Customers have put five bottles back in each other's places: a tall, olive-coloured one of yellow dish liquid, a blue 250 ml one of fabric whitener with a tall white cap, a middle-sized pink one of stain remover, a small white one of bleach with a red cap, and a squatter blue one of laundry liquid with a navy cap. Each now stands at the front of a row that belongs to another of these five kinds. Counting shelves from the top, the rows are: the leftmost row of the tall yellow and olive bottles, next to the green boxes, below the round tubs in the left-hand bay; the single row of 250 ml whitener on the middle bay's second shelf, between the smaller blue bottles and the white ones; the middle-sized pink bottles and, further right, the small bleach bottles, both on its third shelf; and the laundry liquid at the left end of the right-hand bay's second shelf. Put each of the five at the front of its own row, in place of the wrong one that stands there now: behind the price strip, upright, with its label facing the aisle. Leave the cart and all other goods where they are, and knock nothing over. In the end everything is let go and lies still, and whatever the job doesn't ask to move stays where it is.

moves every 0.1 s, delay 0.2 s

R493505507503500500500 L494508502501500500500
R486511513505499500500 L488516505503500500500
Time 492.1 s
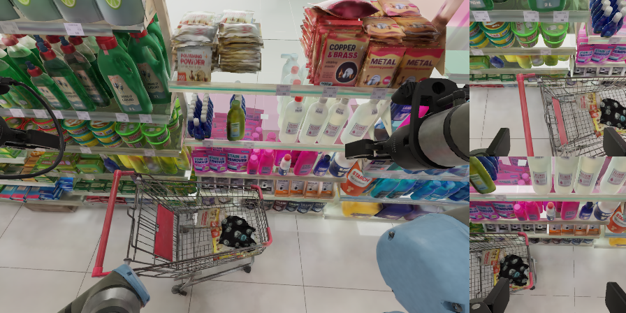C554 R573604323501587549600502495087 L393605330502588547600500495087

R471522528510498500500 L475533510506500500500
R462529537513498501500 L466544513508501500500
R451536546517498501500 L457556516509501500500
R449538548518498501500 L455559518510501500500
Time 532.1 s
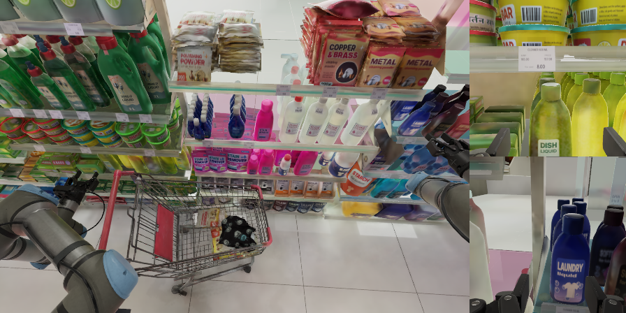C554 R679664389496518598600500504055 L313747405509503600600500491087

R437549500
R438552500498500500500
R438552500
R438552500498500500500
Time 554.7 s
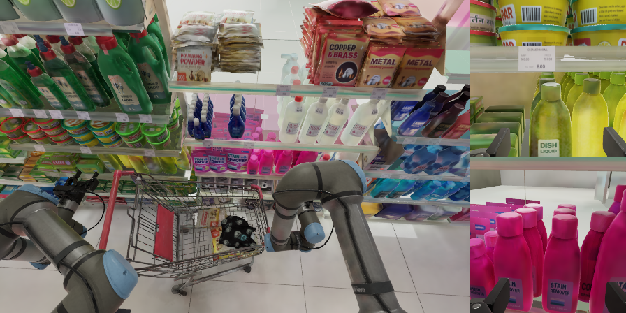C554 R571741393491520598600500509087 L313747405509503600600500491087

hold
hold
hold
hold
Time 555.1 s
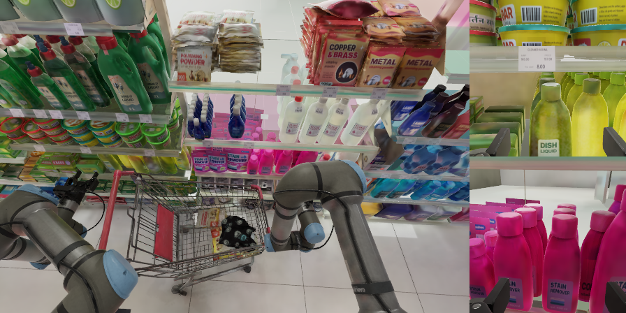C554 R571741393491520598600500509087 L313747405509503600600500491087

hold
hold
hold
hold
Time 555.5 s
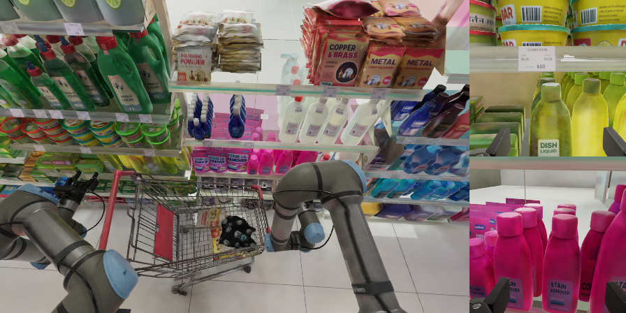C554 R571741393491520598600500509087 L313747405509503600600500491087

done
